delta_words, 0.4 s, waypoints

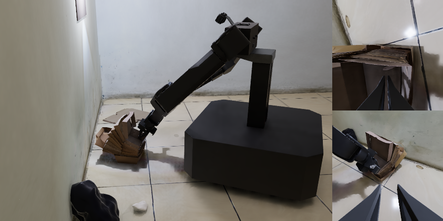R -19 667 1934, -76 33 -56, -60 -3 80, 29. L -147 802 1770, -55 81 22, 80 58 -16, 4. Camera 903, 0 34 94, 100 0 0

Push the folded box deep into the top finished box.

R near 1 tipaway 0 open 1 L right 3 away 5 tipaway 0 close 1
